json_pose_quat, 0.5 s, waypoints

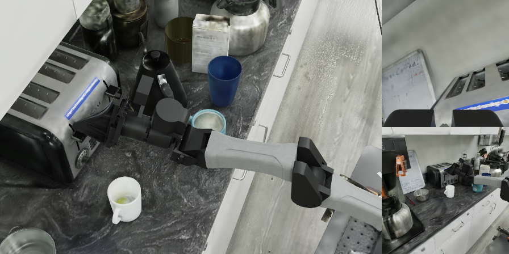R 730 229 179, 91 33 24, 40 -80 -44, 0. Camera 194 686 1072, 30 -52 -80, -86 -51 1
{"arm": {"position": [0.730, 0.229, 0.179], "rotation": [0.313, -0.613, 0.040, -0.724], "gripper": 0.000}}

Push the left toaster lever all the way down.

{"arm": {"position": [0.730, 0.230, 0.136], "rotation": [0.299, -0.663, 0.041, -0.684]}}
